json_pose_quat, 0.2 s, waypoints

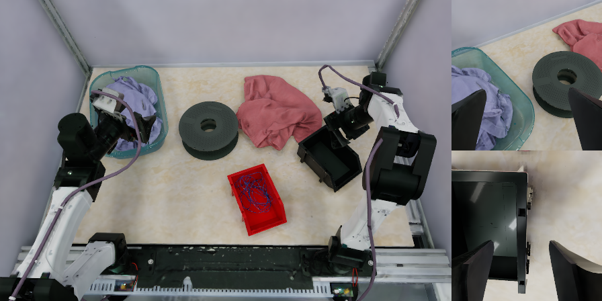R 361 -355 80, 26 28 -93, 60 -80 -7, 60. L 333 230 281, 90 -42 -9, -43 -90 -6, 88. Camera -166 -35 942, 49 4 -87, 1 -100 -4
{"right": {"position": [0.361, -0.355, 0.080], "rotation": [0.092, -0.933, -0.303, -0.170], "gripper": 0.060}, "left": {"position": [0.333, 0.230, 0.281], "rotation": [0.128, 0.716, -0.182, 0.662], "gripper": 0.088}}

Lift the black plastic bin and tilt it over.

{"right": {"position": [0.363, -0.356, 0.067], "rotation": [0.071, -0.939, -0.303, -0.148]}}
